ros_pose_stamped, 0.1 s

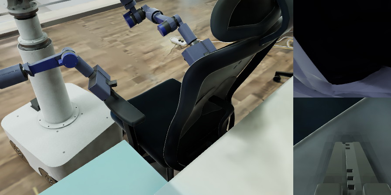R 313 54 685, 42 40 -81, 69 -73 0, 0. L 657 303 814, 80 -17 -57, -22 -98 -1, 43. Camera 906 -510 1353, -46 62 -64, 80 60 0
right_pose: {position: {x: 0.3132, y: 0.0535, z: 0.6845}, orientation: {x: -0.884, y: -0.352, z: -0.286, w: 0.115}}
right_gripper: {position: 0.0000}
left_pose: {position: {x: 0.6568, y: 0.3027, z: 0.8142}, orientation: {x: 0.880, y: -0.097, z: 0.462, w: 0.047}}
left_gripper: {position: 0.0429}

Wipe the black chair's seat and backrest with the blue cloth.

right_pose: {position: {x: 0.3129, y: 0.0515, z: 0.6824}, orientation: {x: -0.887, y: -0.351, z: -0.280, w: 0.109}}
left_pose: {position: {x: 0.6541, y: 0.2969, z: 0.8066}, orientation: {x: 0.882, y: -0.099, z: 0.458, w: 0.047}}
left_gripper: {position: 0.0297}
